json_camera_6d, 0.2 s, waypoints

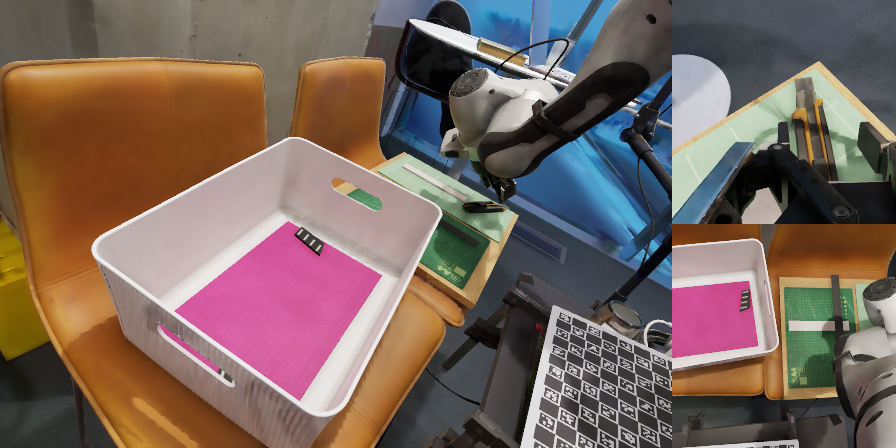R 399 -82 882, 48 50 73, 32 67 -67, 57. Camera 440, 27 -76 -60
{"arm": {"position": [0.399, -0.082, 0.882], "rotation": [0.821, -0.548, -0.162, 0.317, 0.672, -0.669], "gripper": 0.057}}

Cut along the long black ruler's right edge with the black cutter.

{"arm": {"position": [0.399, -0.072, 0.891], "rotation": [0.786, -0.605, -0.128, 0.388, 0.643, -0.660], "gripper": 0.056}}
